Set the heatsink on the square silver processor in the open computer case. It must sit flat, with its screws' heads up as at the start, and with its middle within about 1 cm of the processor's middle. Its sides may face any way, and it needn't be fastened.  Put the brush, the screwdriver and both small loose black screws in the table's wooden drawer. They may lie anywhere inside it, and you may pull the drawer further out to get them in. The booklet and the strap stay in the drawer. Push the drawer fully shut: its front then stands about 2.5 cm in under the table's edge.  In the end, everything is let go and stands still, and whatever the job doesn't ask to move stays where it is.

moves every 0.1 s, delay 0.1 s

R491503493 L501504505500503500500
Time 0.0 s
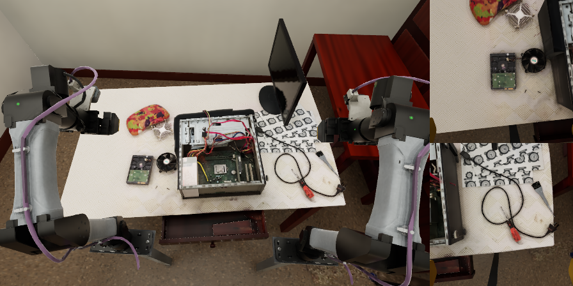C560 R590643340504587549600498495093 L414644350502588548600501494093

R482506486 L501508511500505500500
R474513480501499500500 L502514516500508500492
R473513477504501499500 L503518520501510499492
R476516478506502499492 L504520521502513499489
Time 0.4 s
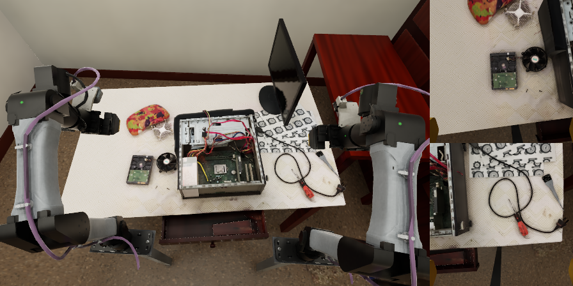C560 R584648336500589546600500500093 L414647352503589546600501491088

R478518481507503499492 L504520522503514499493
R480520485507504500492 L504520523504514499490
R481520487507504500500 L504521523504514499493
R481520488507505500494 L504521522504514498491
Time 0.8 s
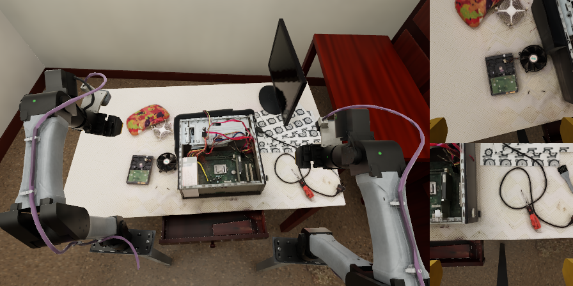C560 R574657327499588547600499504083 L415655356509589545598501479075

R481520489507505500500 L503521522504515498494
R481521489507505500494 L503521522504515498490
R483521489507506500500 L504522521504515498493
R483521489508507500494 L505522521504515498490
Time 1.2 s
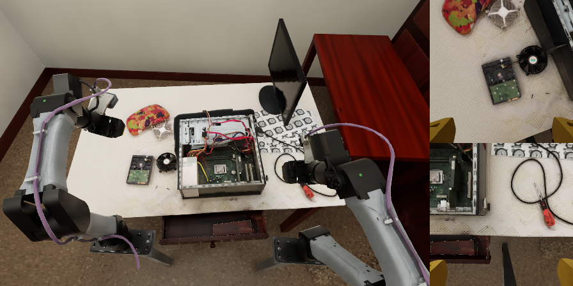C560 R565667321497588548600499508076 L415663361515589543595500467063

R483521489508507501500 L505522520504515498494
R483521489508508501494 L504522520504515498491
R483521490508509502500 L504522520504515498494
R483521491508509502495 L504522520503515498492
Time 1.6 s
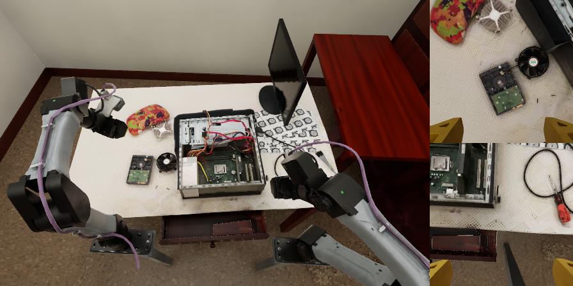C560 R558676315497587549599497511069 L416670366520589542590500457053

R483521491508509503500 L505523519503515498495
R483521491508509503495 L505523518503516497493
R482522491508509503500 L505524517503516497495
R481523491508509503495 L505524518503516497493
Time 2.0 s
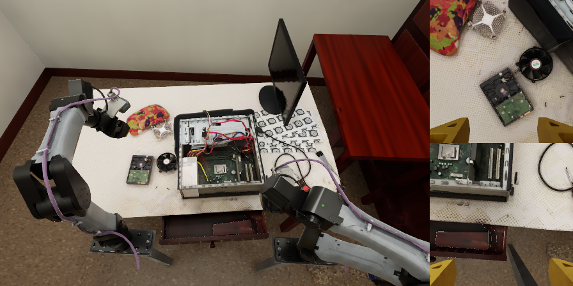C560 R549686308496586551599497513063 L417679371526588539583500444043

R481524491508508503500 L506524517502516497495
R480524491508508503500 L506524517502516497494
R479524491508508504500 L506522517502516497500
R478524491508507504495 L506519519503516497500
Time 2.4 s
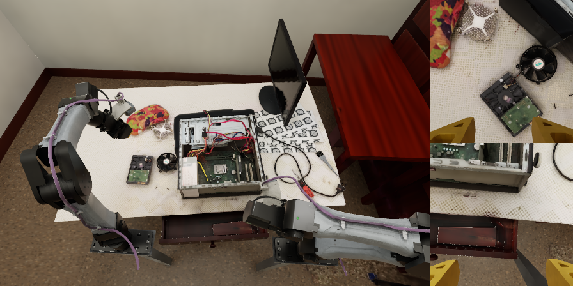C560 R541697302497585552599495513059 L417688376532589533574498433035

R478524491508506505495 L506516521504516496500
R478524491507505505500 L506514522505516496495
R477524490507505505500 L507515522505517496495
R477525490507504505500 L507516520504517496500
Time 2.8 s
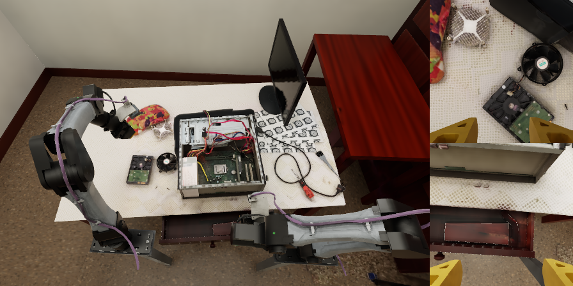C560 R534707297497584554599496513054 L418696380537588528564498423031

R476526489507504505500 L508517520504517496500
R477526489507503505500 L509517519503517496500
R477526489507503504500 L509517519503518496500
R476525488507502504500 L509518518502518496500
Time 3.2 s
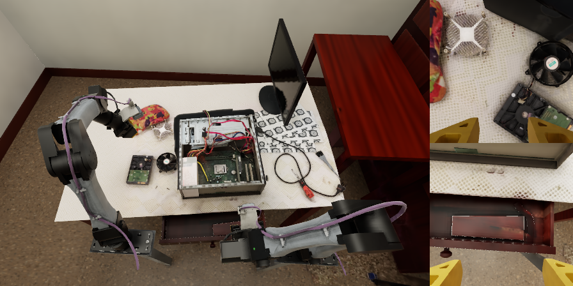C560 R526717291497583556599495513054 L418703386541588524552499415030

R473524488506502505500 L511519516501518495500
R468522487506502506500 L513520512499518495500
R466521486506502507500 L515521509498519495500
R468522486506501506500 L516521507497519495500
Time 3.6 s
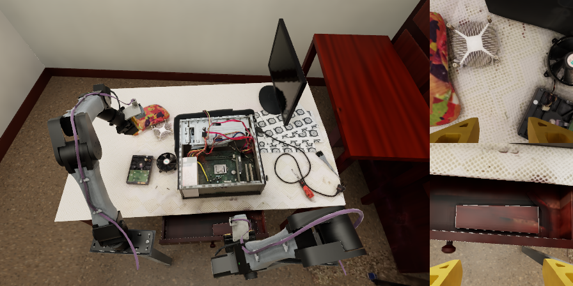C560 R520729286497582557599495513054 L418711394544587521539503408030

R471523486506501505500 L516522505496519494500
R472524487507501504500 L515522504495518494500
R473525486507500504500 L515523502495518494500
R474525487507500503500 L515524500494517494500
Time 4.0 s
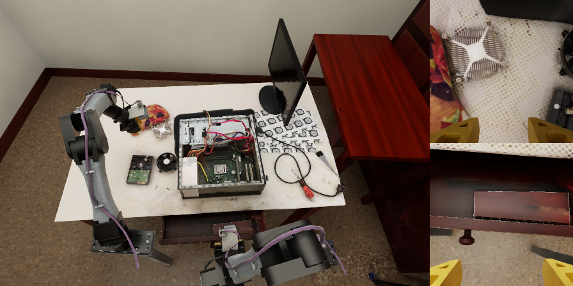C560 R511739279495581558599497513054 L419718400547587515523505403030

R477524488506500503500 L516523498494517494500
R483515494506501502500 L515516493493513494500
R487513496506500501500 L515514489493510494500
R490512497507500500500 L514511488492508494500
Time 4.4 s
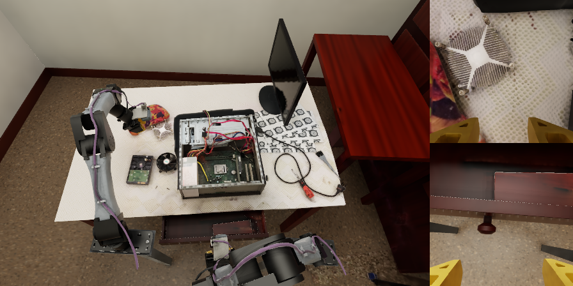C560 R505747275492581558599499514054 L420725405548587510510505401030

R491514497507500500500 L513511490493508494500
R494513498507500500500 L512512490493507494500
R497510501507500499500 L513512486492506494500
R498507503507500499500 L513510486492505494500
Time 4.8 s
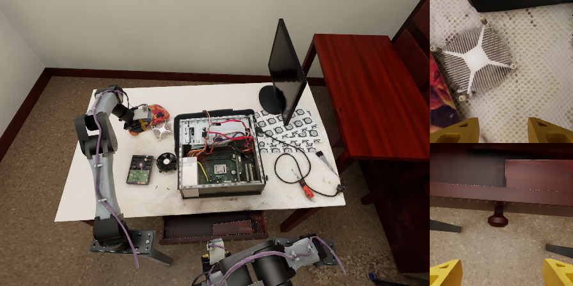C560 R501753272491581558599500514054 L420728406549587506503505400030

R499506503507500499500 L512509487493504494500
R500506503507500499500 L512508488493504494500
R501506503507499499500 L512509488493504494500
R501506504506499499500 L512509488493504494500
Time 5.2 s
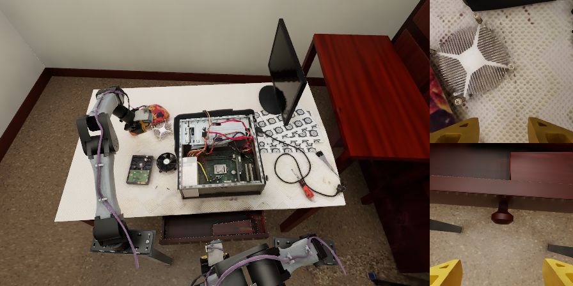C560 R500756271491580559599501514054 L420730406549587505501505400030

R501504505506500499500 L513508487492503494500
R501501505506500499500 L513506486492502494500
R502500505507500499500 L512504486492502494500
R503499506507500498500 L512503486493502494500
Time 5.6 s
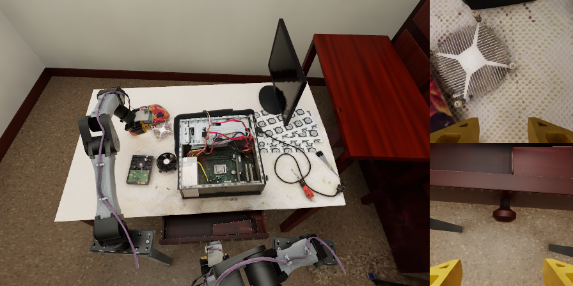C560 R499758271491581559599501514054 L420731406549587504499505400030

R503499506507500498500 L512503486493502494500
R503498506507500498500 L512504486493501494500
R505497505506499498500 L511504487493501495500
R507497505505499497500 L508503490494501496500
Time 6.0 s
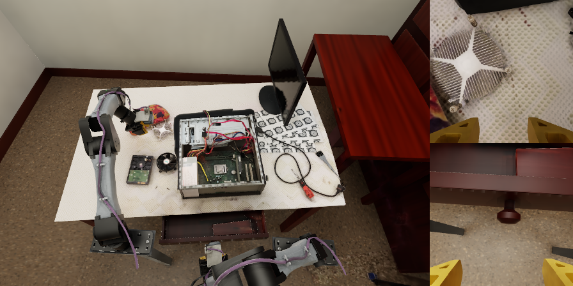C560 R498758271490579560599502514054 L422731405551586501498503400030

R507498505503500496500 L505501493496500498500
R506499504502500497500 L501498497
R504500502 L500497499
R502500501 L499497499
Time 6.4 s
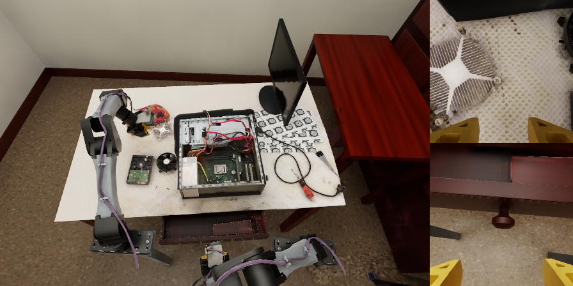C560 R499757272491577563599500515054 L423733403553585497497499400030

L499498500
L499498500
L499498500
L499498500
L499497501
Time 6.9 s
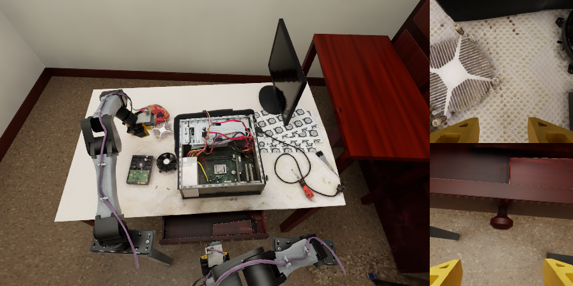C560 R500757272491577563599499515054 L423733402554584497497498400030

L499496502
L498496503
L498496503
L499496503
L499496503
L499496503
L499496503
L499496503
L499496503
R499509507 L499496503
R497516514 L499496502
R494523519 L499496502
R492526523 L499497502
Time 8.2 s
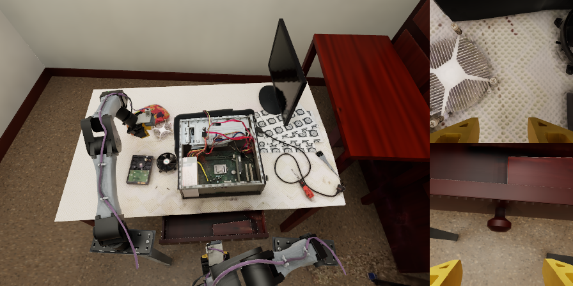C560 R500760274492577564599499514054 L424733402554584496498497400030

R489523520
R487519516499497502500 L499503500
R486516513499497503500 L499503500
R486515511500497503500 L499503500
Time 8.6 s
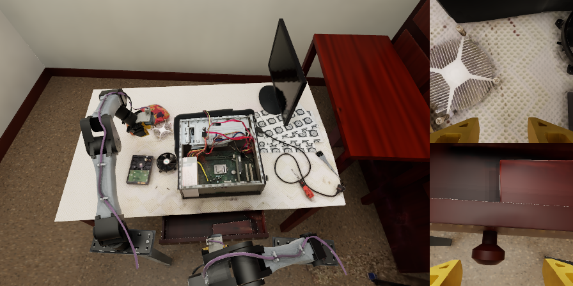C560 R501767280495577563599497512054 L423731403553585497498498400030

R488510507500497503500 L499503500
R488505503500497503500 L499503500
R486501501500497503500 L499503500
R487500501500498503500 L499503500
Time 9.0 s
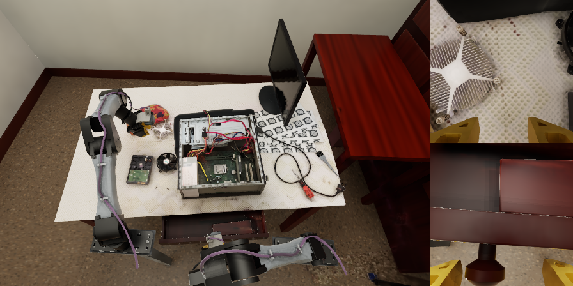C560 R501770283494578563599497513054 L423731403553585498498499400030

R489500501500498503495 L500503500
R489500501500499503495 L500503500
R490499501500499503490 L500503500
R492499501501499502490 L499503500
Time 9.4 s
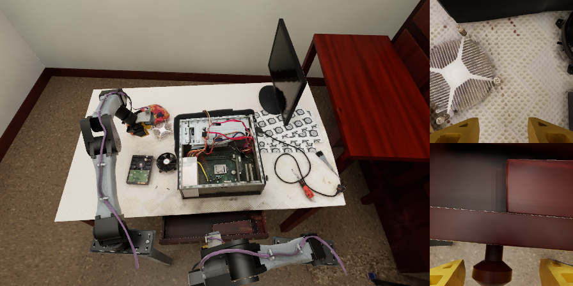C560 R499770283493578562599498514048 L423731403553585498498499400030

R495499501501499501490 L500502500
R497500501501500500490 L500502500
R500500501500500500490 L500503499
R501500501500500500490 L500503499
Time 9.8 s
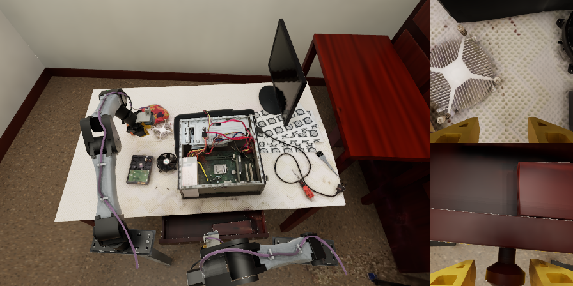C560 R497770283491577563599499515033 L423731403553585498498499400030

R502500501500500500490 L500503499
R501500500500500500490 L500502499
R500499500500501501490 L500503499
R500499500500501501495 L500502499
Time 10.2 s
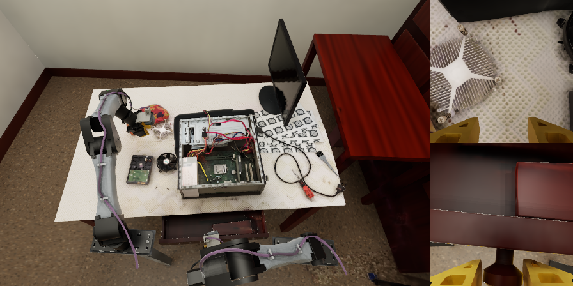C560 R498770283492577563599498515025 L423731403553585498498499400030

R500499500500501501495 L500502499
R500500491500499501495 L500502499
R500499482500497501505 L500502499
R501499473500495501500 L501502499
R502499465500493501500 L501502499
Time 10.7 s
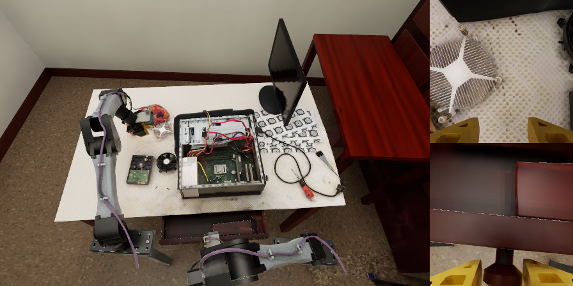C560 R498770283491577563599499515025 L423731403553585498498499400030

R502500468499494500500 L500503498
R502500469499494499500 L500503498
R501500472499495499500 L500503498
R501500473499495498500 L501502498
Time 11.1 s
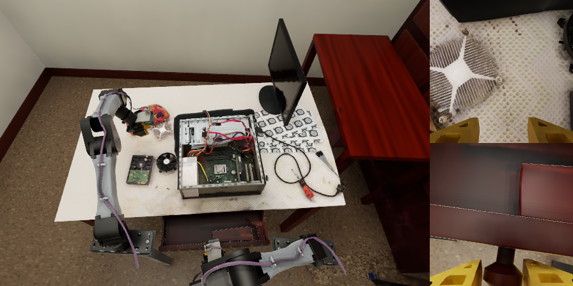C560 R498770276487576563598500520025 L423731403553585498498499400030

R501500474498495498500 L501502498
R501500476498495498500 L500502498
R501500477498495498500 L500502498
R501500477498495498500 L500502498
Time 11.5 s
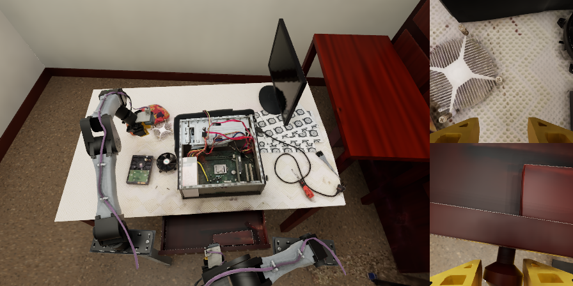C560 R498770272485576563598500522025 L423731403553585498498499400030

R501500476498494498500 L501502498
R501500476498494498500 L500502498
R501500479498495498500 L500502498
R501500482498495497500 L500502498
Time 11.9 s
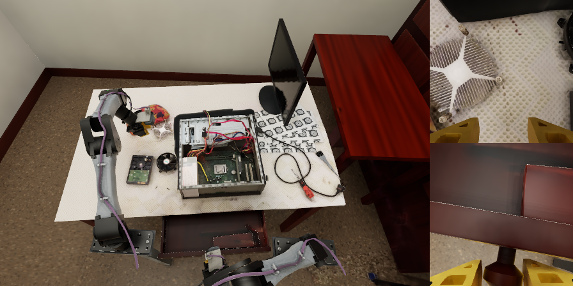C560 R498770269484576563597501524025 L423731403553585498498499400030

R501500485498496497500 L501502499
R500500486498496497500
R500500486498496497500
R500500486498496497500
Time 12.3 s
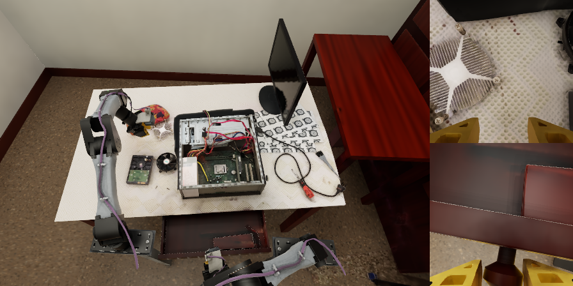C560 R498770269483576563597501524025 L423732403553585497498498400030

R500500487498496497500
R500500489498497497500
R500500493499498498500
R500499497
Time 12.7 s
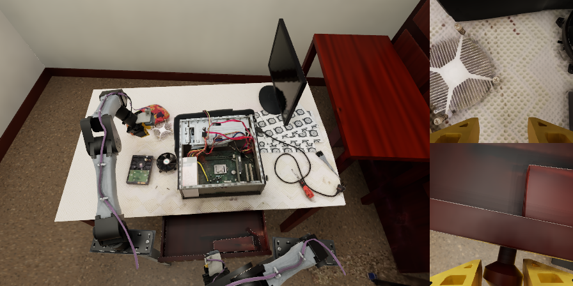C560 R499770266483576562596500527025 L423732402553585497498498400030

hold
hold
hold
hold
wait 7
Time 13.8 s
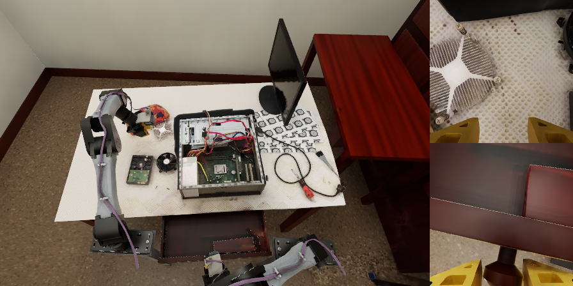C560 R499770265483577562596499527025 L423732403553585498498499400030

hold
R500499500499500499525 L508505501
R500499500499500499525 L516510504
R499497501500502502515 L523516506500501500500
R498495504501503504500 L528522507
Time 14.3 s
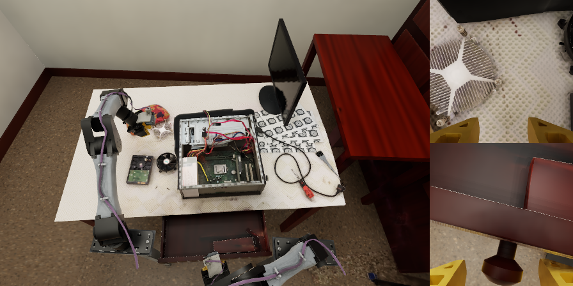C560 R499771264484579560595496530049 L425732403553585497498499400030

R500487498502503504500 L523526506
R503481492502503503500 L514525506
R507471485502503503500 L505522505
R510465481502503502500 L502521503
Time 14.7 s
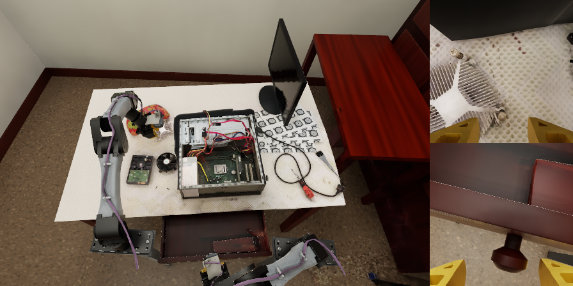C560 R498768262483579559595498531049 L432738404553585496495498400030

R511468485502504502500 L501520501
R513471492503505500500 L501520500
R513476499503505499500 L501518499
R512478501503505499500 L501516499
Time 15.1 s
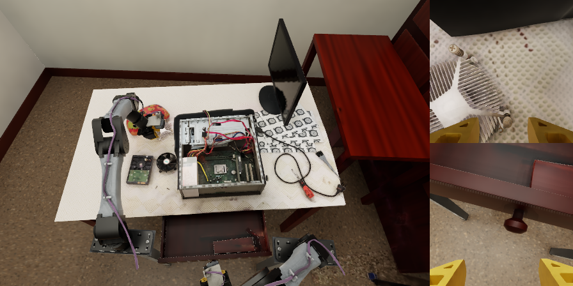C560 R499757255481578559595500532049 L432742405552585497495499400030

R508480500502504500500 L501514499
R508484500501504501500 L501514499
R507490501501504500500 L501513498
R507492502501504500500 L501512498
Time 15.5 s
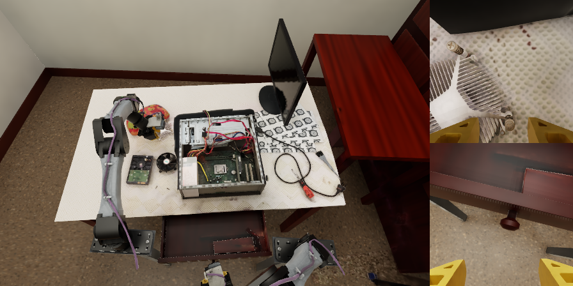C560 R500751254481578560595499531049 L432743405552585497495500400030

R507493503502503500500 L501510498
R505492502501503501500 L501509498
R504490500501503501500 L501509498
R504490501501503501500 L501509498
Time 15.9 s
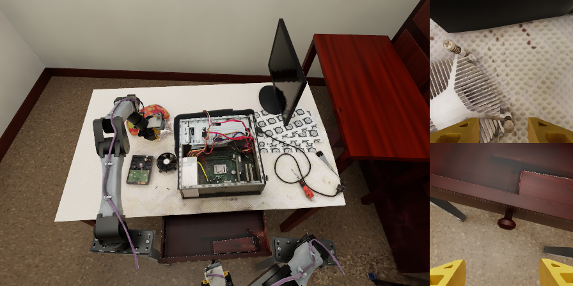C560 R500748253482578560595498530049 L432744405552585497496499400030

R505492502501503501500 L501507498
R504495501501503501500 L501504500
R504498502501503501500
R504500502501503501500
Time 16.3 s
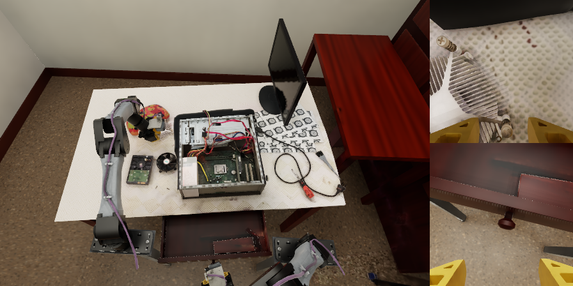C560 R501746253483578560595498530049 L432746405552585497496499400030

R503500502501503502500
R503500502501503502500
R503500502
R502500502 L500499499500501499470
